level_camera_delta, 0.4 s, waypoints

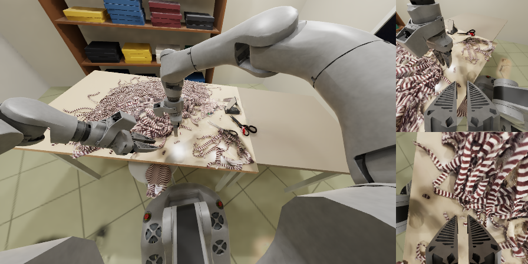R -81 564 445, 0 100 0, -12 0 99, 29. L -157 467 291, 54 77 35, 54 0 -84, 29. Base. Head -10 51. Camera 592, 7 77 63, 100 -9 0

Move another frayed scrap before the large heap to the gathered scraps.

R500507500500500500502 L500500500500500500501 B500500500 E500499
